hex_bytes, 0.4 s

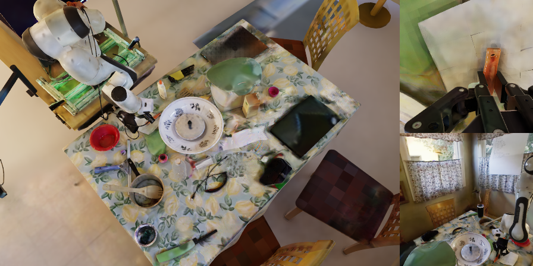R -259 1350 750, 25 95 17, -70 5 72, 16. Camera 1369, 0 90 44, 100 0 0

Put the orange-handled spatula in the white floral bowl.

7C381975F80F802807FFF
